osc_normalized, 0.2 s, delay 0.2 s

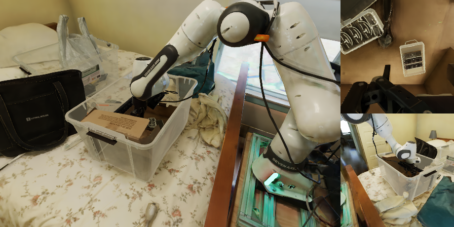R 659 -13 82, 7 11 -99, -15 98 10, 79. Camera 211 571 716, 32 -72 -62, -89 -45 5

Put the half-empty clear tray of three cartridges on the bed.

[0.021, 0.013, -0.013, -0.018, -0.047, 0.219, -0.82]
